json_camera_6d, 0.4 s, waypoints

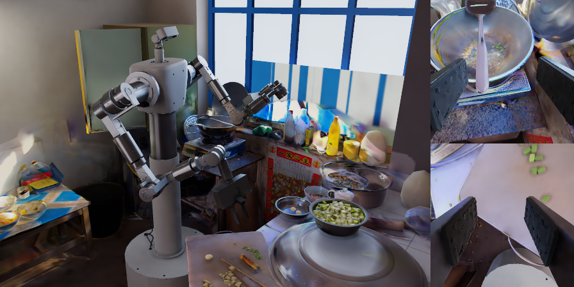R 116 325 1648, 33 92 21, -76 39 -52, 42. L 190 -233 2459, -52 38 77, 75 -23 62, 62. Camera 986, 0 -94 -34
{"right": {"position": [0.116, 0.325, 1.648], "rotation": [0.563, -0.008, -0.826, -0.759, 0.389, -0.521], "gripper": 0.042}, "left": {"position": [0.190, -0.233, 2.459], "rotation": [-0.413, -0.896, 0.162, 0.748, -0.232, 0.622], "gripper": 0.062}}

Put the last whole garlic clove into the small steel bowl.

{"right": {"position": [0.027, 0.364, 1.564], "rotation": [0.267, 0.234, -0.935, -0.956, 0.188, -0.225], "gripper": 0.042}, "left": {"position": [0.186, -0.230, 2.461], "rotation": [-0.414, -0.896, 0.160, 0.745, -0.232, 0.625], "gripper": 0.062}}
